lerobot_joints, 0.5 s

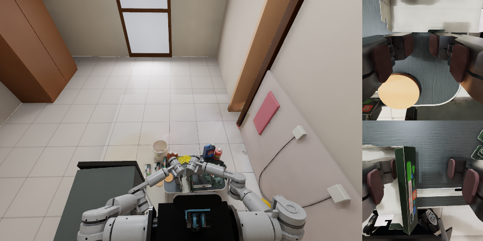R joints 147 -102 3 47 58 -77 -118, 482 -103 16, 0 -4 -100, -2 -100 4, 101. L joints -114 -106 149 -63 -17 82 30, 457 31 15, 0 -14 -99, -100 0 0, 40. Camera -86 66 1549, 65 -3 -76, -3 -100 2
{"right_j1.pos": 146.5, "right_j2.pos": -102.3, "right_j3.pos": 2.6, "right_j4.pos": 46.9, "right_j5.pos": 58.0, "right_j6.pos": -76.8, "right_j7.pos": -118.1, "right_grip.pos": 100, "left_j1.pos": -114.0, "left_j2.pos": -106.2, "left_j3.pos": 148.5, "left_j4.pos": -62.9, "left_j5.pos": -17.2, "left_j6.pos": 82.4, "left_j7.pos": 29.8, "left_grip.pos": 39}

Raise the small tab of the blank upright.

{"right_j1.pos": 146.5, "right_j2.pos": -102.3, "right_j3.pos": 2.6, "right_j4.pos": 46.9, "right_j5.pos": 58.0, "right_j6.pos": -76.8, "right_j7.pos": -118.1, "right_grip.pos": 100, "left_j1.pos": -113.8, "left_j2.pos": -105.3, "left_j3.pos": 148.2, "left_j4.pos": -64.0, "left_j5.pos": -17.9, "left_j6.pos": 81.8, "left_j7.pos": 30.9, "left_grip.pos": 38}
